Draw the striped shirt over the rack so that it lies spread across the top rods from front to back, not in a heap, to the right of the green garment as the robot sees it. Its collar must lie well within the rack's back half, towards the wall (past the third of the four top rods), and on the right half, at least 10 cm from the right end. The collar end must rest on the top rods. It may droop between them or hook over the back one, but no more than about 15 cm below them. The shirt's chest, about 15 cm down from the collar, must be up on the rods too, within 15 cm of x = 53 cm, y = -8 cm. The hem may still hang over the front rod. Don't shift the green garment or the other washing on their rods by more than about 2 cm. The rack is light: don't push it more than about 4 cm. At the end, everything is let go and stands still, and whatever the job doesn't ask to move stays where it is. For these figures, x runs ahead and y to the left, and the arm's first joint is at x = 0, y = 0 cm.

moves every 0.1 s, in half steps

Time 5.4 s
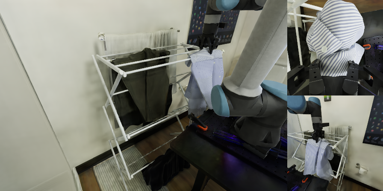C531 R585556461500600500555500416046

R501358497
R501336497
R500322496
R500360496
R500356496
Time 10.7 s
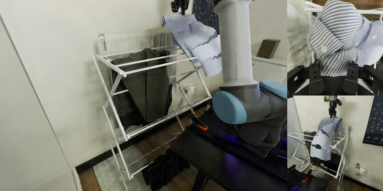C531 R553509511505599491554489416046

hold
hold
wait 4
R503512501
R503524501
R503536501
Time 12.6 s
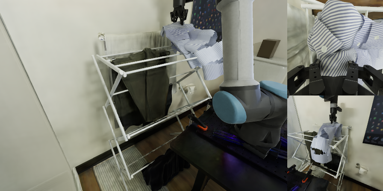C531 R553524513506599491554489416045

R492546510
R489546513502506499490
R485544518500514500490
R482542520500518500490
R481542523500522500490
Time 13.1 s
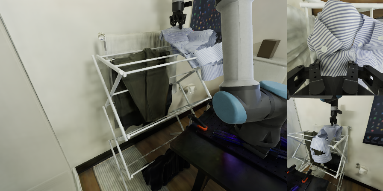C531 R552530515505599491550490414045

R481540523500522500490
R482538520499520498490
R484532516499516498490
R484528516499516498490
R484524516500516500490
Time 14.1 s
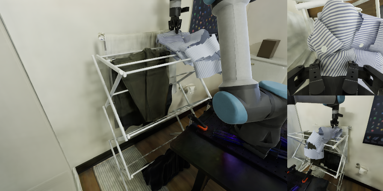C531 R549537519504599490534489406045

R485516514500512500490
R487514513500512500490
R487514513501510502490
R490510511501508502490
R491510508
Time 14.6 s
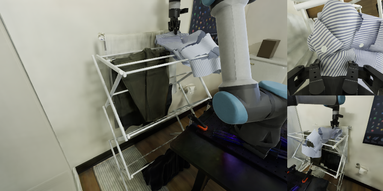C531 R548539521504599490529489405045

R492510507
R492512507
R494514506
R494516506
R493516504
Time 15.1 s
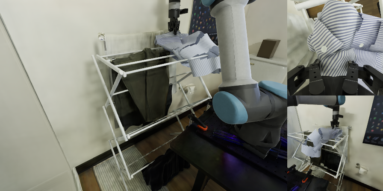C531 R547539521503599490528490404045

R493516504
R493516504499502498490
R493516504
R493516504
R493516504
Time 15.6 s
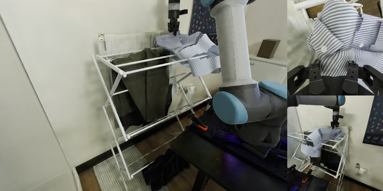C531 R547540522503599490527490404045

R493516504
R495514503
R494514501
R494512501
R494512501
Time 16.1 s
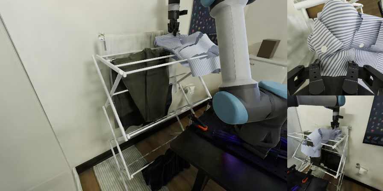C531 R547541522503599490527490404045

R494510501
R494510501
R496510500
R496508500
R497504499
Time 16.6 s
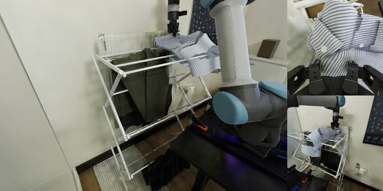C531 R547542522504599490527490404045

hold
hold
hold
R499502498500502500525
R499500498500502500525
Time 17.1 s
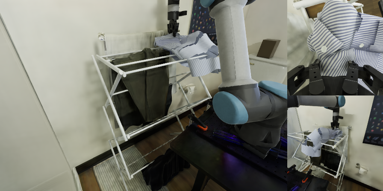C531 R546542522504599490526490404045

R499500498500502500525
R499500498500500500525
R499500498500500500524
R500498500501500502510
hold
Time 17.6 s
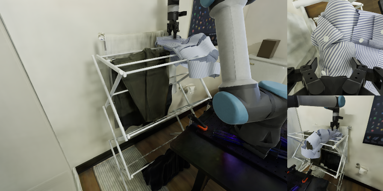C531 R546543522504599490526489404070

hold
R503496501
R503496501
R503496501
R503496501
hold
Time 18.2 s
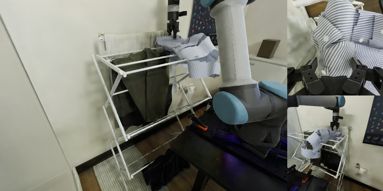C531 R546542522503600491526490404070

R501480502
R498462504
R498424504
R498394504
R503368493
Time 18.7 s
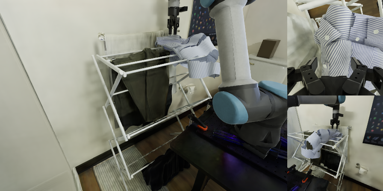C531 R546534522503600491526491404070

R510350482
R518352468
R527360459
R523400465
R517436474
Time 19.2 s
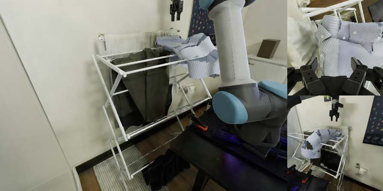C531 R549513518503600491526491404070

R510466485
R505482492
R502492496
R501496497
hold
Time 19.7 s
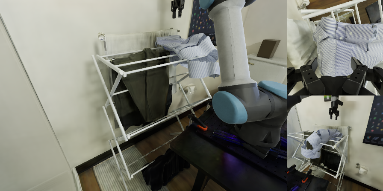C531 R550510517503600491526490404070

hold
hold
hold
hold
hold
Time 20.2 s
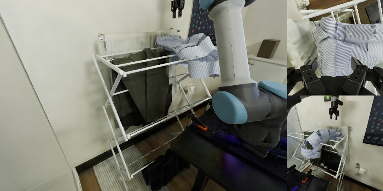C531 R550510517503600491526490404070

hold
hold
hold
hold
hold
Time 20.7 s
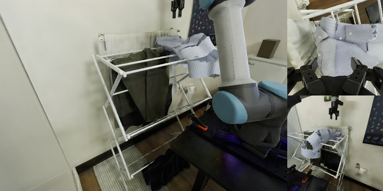C531 R550510517503600491526490404070

hold
hold
hold
hold
hold
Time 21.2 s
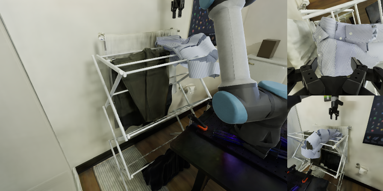C531 R550510517503600491526490404070

done
